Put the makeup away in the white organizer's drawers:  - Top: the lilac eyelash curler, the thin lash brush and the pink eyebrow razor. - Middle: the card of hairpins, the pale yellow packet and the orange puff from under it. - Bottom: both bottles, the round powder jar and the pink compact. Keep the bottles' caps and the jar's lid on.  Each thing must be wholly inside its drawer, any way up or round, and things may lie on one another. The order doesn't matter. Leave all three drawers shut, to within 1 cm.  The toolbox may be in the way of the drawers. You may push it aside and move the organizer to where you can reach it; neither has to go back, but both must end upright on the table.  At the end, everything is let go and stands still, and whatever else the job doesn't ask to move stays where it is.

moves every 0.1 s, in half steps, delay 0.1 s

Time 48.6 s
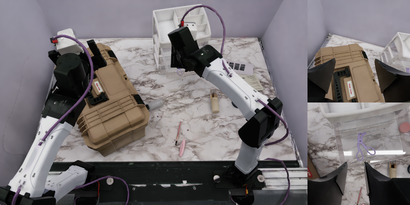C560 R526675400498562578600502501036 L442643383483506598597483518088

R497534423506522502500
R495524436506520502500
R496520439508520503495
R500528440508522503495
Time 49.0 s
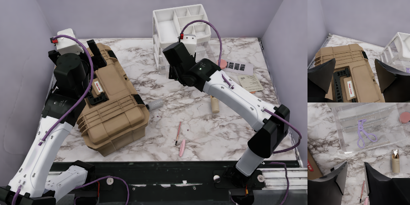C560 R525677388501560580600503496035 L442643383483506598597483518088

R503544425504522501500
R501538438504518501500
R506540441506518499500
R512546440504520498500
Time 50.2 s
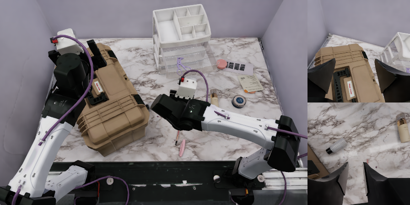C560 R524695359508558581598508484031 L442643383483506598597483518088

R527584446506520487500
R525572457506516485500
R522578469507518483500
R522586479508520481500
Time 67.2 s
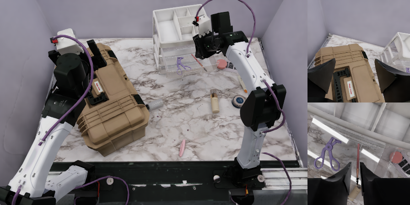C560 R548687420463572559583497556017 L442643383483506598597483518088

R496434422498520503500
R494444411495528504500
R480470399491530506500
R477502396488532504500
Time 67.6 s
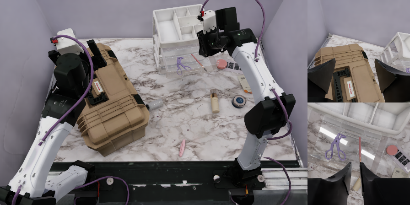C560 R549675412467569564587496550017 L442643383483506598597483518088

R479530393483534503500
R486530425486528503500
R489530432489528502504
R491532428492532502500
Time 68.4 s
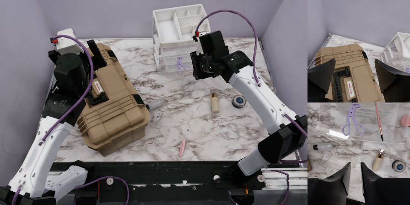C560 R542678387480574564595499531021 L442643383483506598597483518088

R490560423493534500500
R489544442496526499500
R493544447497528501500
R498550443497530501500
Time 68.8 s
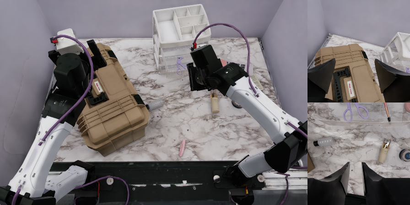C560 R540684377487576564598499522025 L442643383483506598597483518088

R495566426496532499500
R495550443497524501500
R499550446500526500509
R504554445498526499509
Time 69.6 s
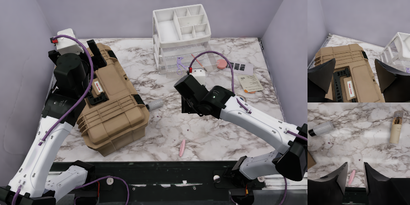C560 R536697359497578563600499505034 L442643383483506598597483518088

R507570427499524494500
R509556441499518494500
R514558444501520496500
R517560444502522494500
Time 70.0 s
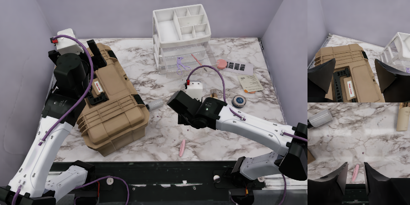C560 R533703351499578562600500501034 L442643383483506598597483518088

R513572429502520494500
R513558446502516494500
R518562449503518492500
R520566450504518491500
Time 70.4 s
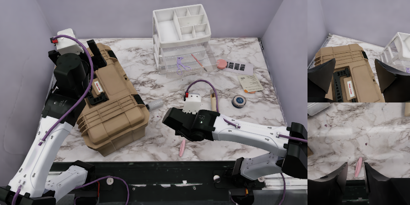C560 R531710342500578562600503496034 L442643383483506598597483518088

R519576440502516489500
R523568453502514487500
R525562467504514488500
R526554477507512490500
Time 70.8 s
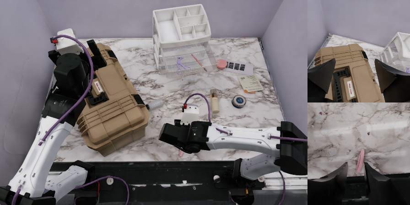C560 R529718334502579561600503493034 L442643383483506598597483518088

R529556476508508488500
R526552479507506490500
R522544486508506491500
R522534493508506491500
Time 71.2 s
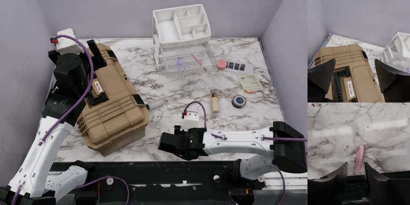C560 R530723330504579561600502491034 L442643383483506598597483518088

R524534497507504490500
R527534499507504490500
R529538500506504487500
R530540502506504487500
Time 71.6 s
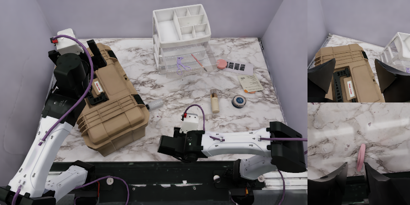C560 R529724330503579562600504491034 L442643383483506598597483518088

R528540502506504487500
R530534502506502487500
R529526500506502487500
R529522500506502487500
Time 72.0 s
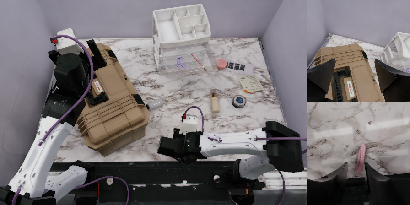C560 R529727330503579562599503490034 L442643383483506598597483518088

R530520502506502487500
R532520500506502487500
R532520500506502487500
R529518500504502488500
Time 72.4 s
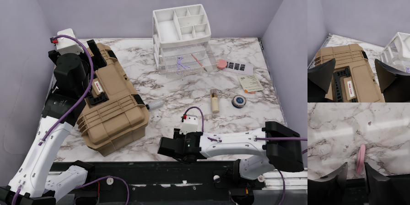C560 R530728330505578563599502490034 L442643383483506598597483518088

R519510501504502491500
R512504501
R507500500
R507500497
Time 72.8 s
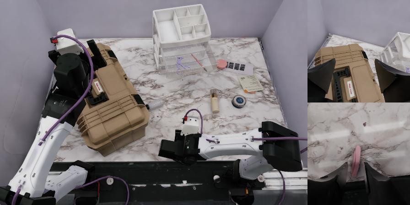C560 R532729330507576564599500489034 L442643383483506598597483518088

R506502499
R504502498
hold
hold
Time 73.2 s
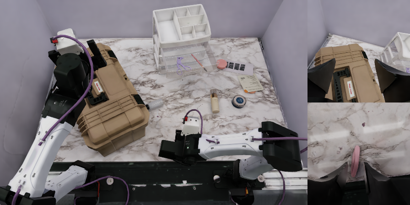C560 R532730330508576564599499489034 L442643383483506598597483518088

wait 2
R497502498499510502500
R493504495499518502500
R490502493499528502500
R482494495499532504500
R478494497502526508500
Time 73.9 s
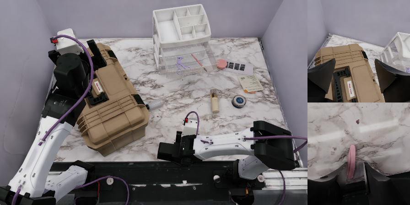C560 R534732329516576563598495482034 L442643383483506598597483518088

R484502499502518508500
R491502499500510507500
R490504500500506507500
R490506500498502506500
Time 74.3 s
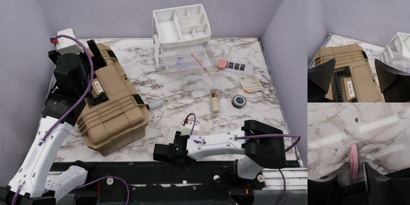C560 R532733329520576562596497473034 L442643383483506598597483518088

R490512500
R490514500
R493516500
R493514500
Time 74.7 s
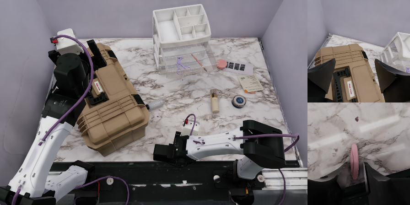C560 R532734329520576562596497473034 L442643383483506598597483518088

R493510500
R493506500
R493506500
R493506500
R493506500
R496506499
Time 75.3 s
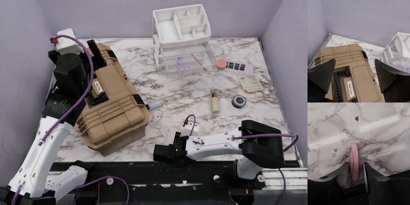C560 R532735329519576562596498473034 L442643383483506598597483518088

R497506498
R498506499
R498506499
R498506499497502501466
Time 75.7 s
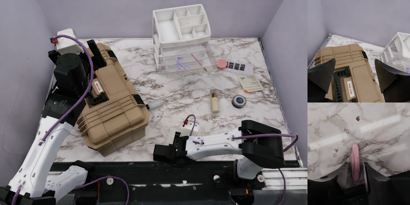C560 R532735329519576563596498473034 L442643383483506598597483518088

R497506498497502501466
R501506496498502499479
R503504495497502498484
R503504495497502498484
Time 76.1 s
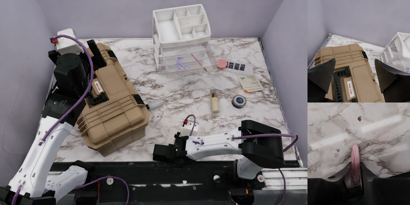C560 R531735329518576563596499473017 L442643383483506598597483518088

R503504495497502498484
R505496496
R505486496
R503464492
R500442490
R495412482
R490388476
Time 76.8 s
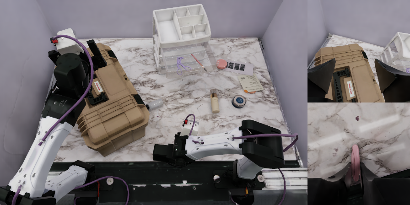C560 R532733329520576562596497473017 L442643383483506598597483518088

R493404478
R504432483
R516462491
R512472494
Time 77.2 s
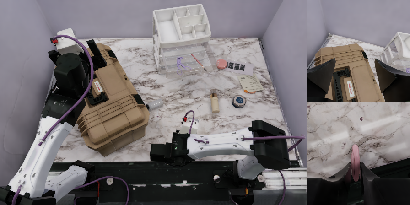C560 R530724326519576562596498473017 L442643383483506598597483518088

R503472495
R499472497
R497474498
R494478498
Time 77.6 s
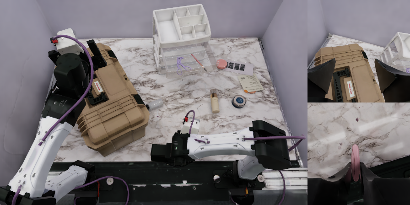C560 R531722326520576561596497472017 L442643383483506598597483518088

R498488499
hold
hold
hold
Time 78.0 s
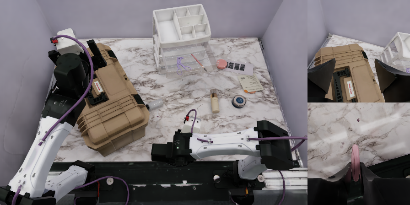C560 R531720326519576562596498472017 L442643383483506598597483518088

hold
R506474538502498501490
R514446575504496501490
R520418606504492501490
R520402623507490500490
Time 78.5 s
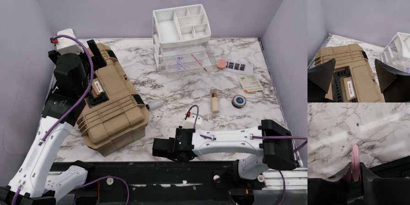C560 R532717330519577561596499471017 L442643383483506598597483518088

R519400620508482496490
R522404620507478490490
R522406620507476490490
R522406620507476490490
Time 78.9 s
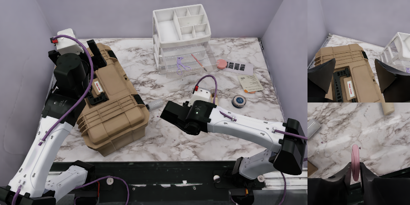C560 R537701348518576562596501471017 L442643383483506598597483518088

R522408620505476493490
R522410620503476492490
R516432611500476493490
R510454602498476492490
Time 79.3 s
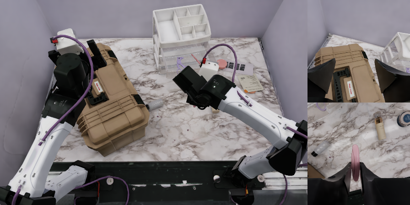C560 R543683368516574566597501475017 L442643383483506598597483518088

R509468593496476492490
R500480570498478496490
R500480578499480497490
R505484581501482498490
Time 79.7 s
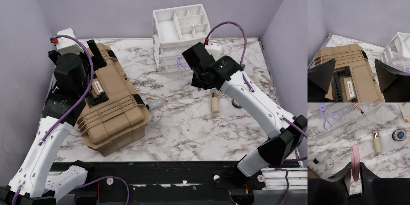C560 R547679378514575564598497482017 L442643383483506598597483518088

R506480601503482499490
R505488584503486499490
R505492588502484501490
R503494594503482502490
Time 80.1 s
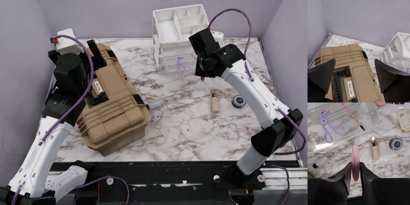C560 R549677387513576563599496485017 L442643383483506598597483518088

R505492610505482503490
R505498591504486501490
R505504591504484501490
R505506595505482503490
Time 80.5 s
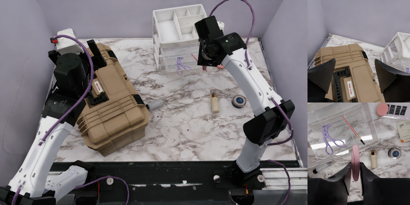C560 R552676400510577563599496489017 L442643383483506598597483518088

R506508608507480505490
R505510591505484503490
R508524588505482503490
R502530589507478505490
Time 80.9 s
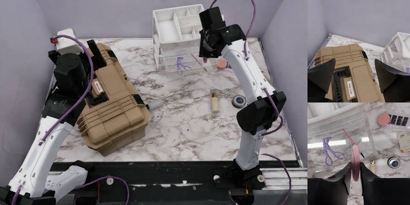C560 R554678411506578562600498493017 L442643383483506598597483518088

R497522575508478506490
R494534566509484504490
R492542550511488505490
R492532543512492504490
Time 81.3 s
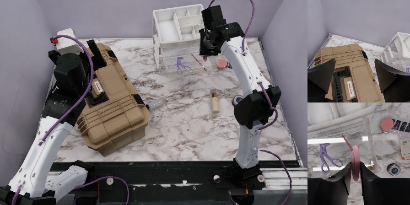C560 R554683416502580561600499499017 L442643383483506598597483518088

R494540537512492504490
R496522538517494504490
R496522538517494504490
R498506535517496504490
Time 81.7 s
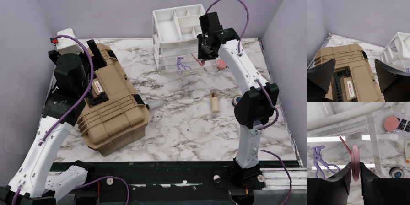C560 R554694417501582558600498501017 L442643383483506598597483518088

R498494535520496506490
R499494533518496505490
R500500529517496504490
R500494529517496504490
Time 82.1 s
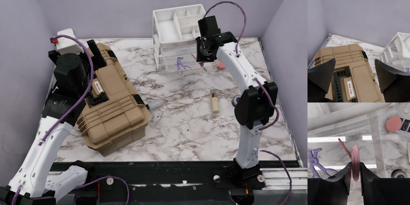C560 R553696418501581559600498501017 L442643383483506598597483518088

R500494529517496504490
R501494527517496504490
R501490527517496504490
R502490526515496503490
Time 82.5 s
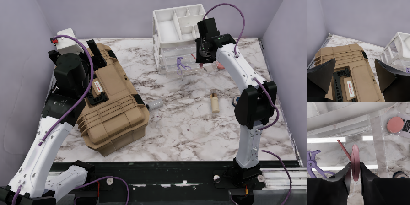C560 R553698419501580560600499501017 L442643383483506598597483518088

R503490524514496505514
R504490522512496504513
R502490521512496504512
R502486521512496504500
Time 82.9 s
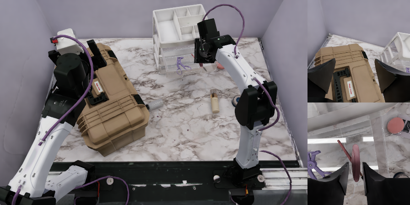C560 R553699419500580560600499501029 L442643383483506598597483518088

R502486521512496504500
R502486521512496504500
R500484517511496502500
R500484514509498501500
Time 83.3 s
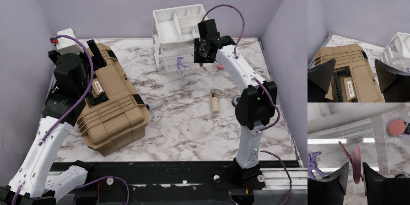C560 R553699421498578562600500503029 L442643383483506598597483518088

R497488508506500502500
R498496503
hold
hold
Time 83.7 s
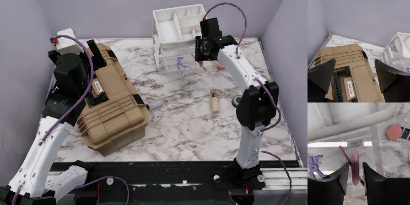C560 R553697422498576565600500503029 L442643383483506598597483518088

R501504496
R501504496
R501504496
R502504497
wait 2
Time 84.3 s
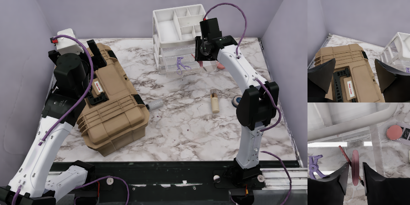C560 R553697422498576565600500503029 L442643383483506598597483518088

hold
R499494497
R501486496
R502458494
R503430492
R501404496
R500404493
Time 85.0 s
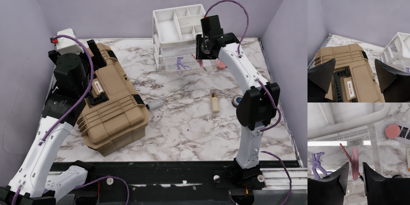C560 R554688422497575566600501503029 L442643383483506598597483518088

R499442484509494501500
R495482482516488501500
R485512465523484501500
R472486466541480504500
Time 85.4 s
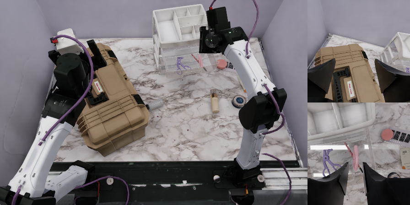C560 R555682417496573568600501504029 L442643383483506598597483518088

R456450465553480507500
R444432461559480506500
R443432463553484505500
R453458458543490501500
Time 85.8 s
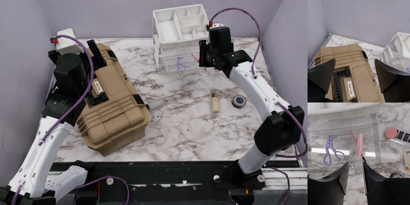C560 R551681405488561579599502513029 L442643383483506598597483518088

R464480453536496498500
R471498446531500494500
R478524458525500495500
R483542476524502497500
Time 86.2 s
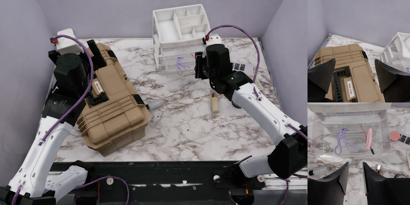C560 R545680392484548586598499519029 L442643383483506598597483518088

R488552492520502499500
R485558514516500501500
R480548532517496507500
R478518553517496507500
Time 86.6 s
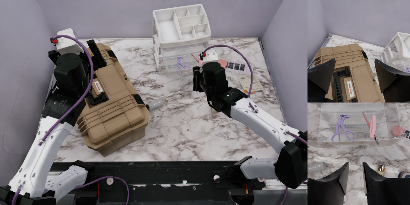C560 R545691389485544588598498518029 L442643383483506598597483518088

R475508565514496505500
R475500568509496501500
R475492568506496502500
R473474578509496504500
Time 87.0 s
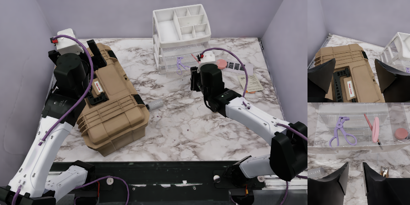C560 R544696394484543589598498518029 L442643383483506598597483518088

R472466587509496504500
R471472592509496501500
R469478591507496500500
R470482589507496500500
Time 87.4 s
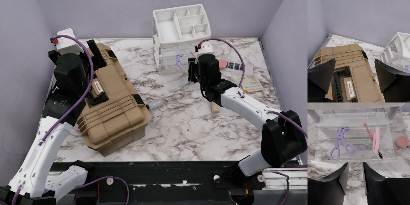C560 R542693405484541590598499518029 L442643383483506598597483518088

R472486590507496500500
R475490590504496501500
R474492587
R479494566
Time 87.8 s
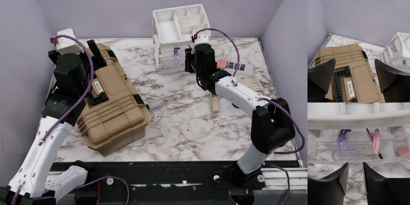C560 R539692416484540590598500518029 L442643383483506598597483518088

R480498557
R483502549
R484504552
R484506547
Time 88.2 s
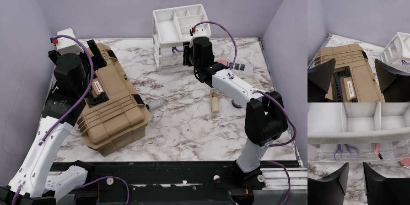C560 R537690424483539590598501518029 L442643383483506598597483518088

R488508538
R489508534
R489508534
R488508535
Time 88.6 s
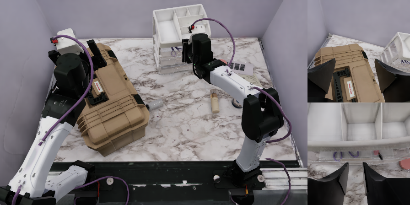C560 R537690426483539590598501518029 L442643383483506598597483518088

R488508535
R489508534
R490508529
R489508526
